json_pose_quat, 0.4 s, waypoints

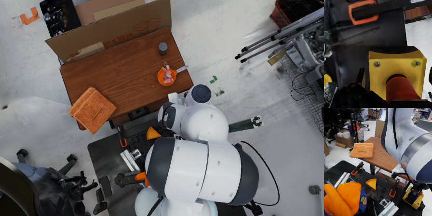R 316 -206 27, -1 0 -100, 99 -16 -1, 88. Camera 186 -17 1154, 16 -6 -99, -33 -94 0
{"arm": {"position": [0.316, -0.206, 0.027], "rotation": [0.001, -0.761, -0.649, 0.005], "gripper": 0.088}}

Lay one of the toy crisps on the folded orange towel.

{"arm": {"position": [0.304, -0.204, 0.107], "rotation": [0.001, -0.762, -0.647, 0.005], "gripper": 0.072}}
